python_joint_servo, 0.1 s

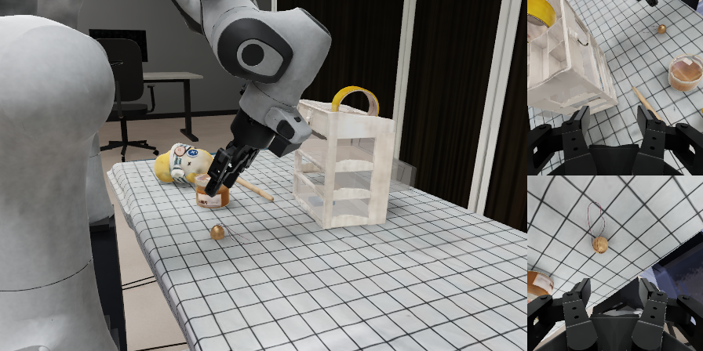R joints 31 -3 1 -151 39 130 1, 268 22 123, -39 32 -86, -69 -72 4, 55. L joints 27 0 0 -127 -37 106 115, 468 337 257, 5 -63 -77, -89 32 -32, 53. Camera 93 -716 372, 32 90 -29, 94 -33 1
right.servo_j([0.540, -0.054, 0.023, -2.635, 0.687, 2.272, 0.019])
right.gripper.move(0.055)
left.servo_j([0.467, 0.004, 0.002, -2.214, -0.652, 1.845, 2.007])
left.gripper.move(0.053)

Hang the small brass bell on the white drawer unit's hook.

right.servo_j([0.559, 0.062, 0.045, -2.567, 0.772, 2.290, -0.097])
left.servo_j([0.498, -0.150, 0.025, -2.432, -0.404, 2.072, 2.147])
